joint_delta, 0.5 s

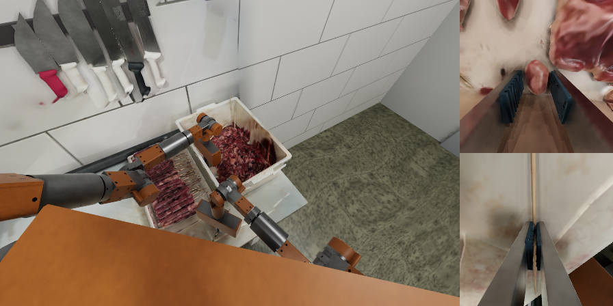R joints 127 -113 -144 -54 19 93 72, 269 90 12, -1 0 -100, -27 -96 0, 2. L joints -123 -98 125 -52 -13 84 8, 561 215 17, 0 0 -100, -65 -76 0, 31. Torso joints 315. Base. Head 12 54. Camera 60 11 831, 57 11 -81, 20 -98 1

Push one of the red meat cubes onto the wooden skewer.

R500500500500500500500498 L500500500500500500500494 B500500500 E500500
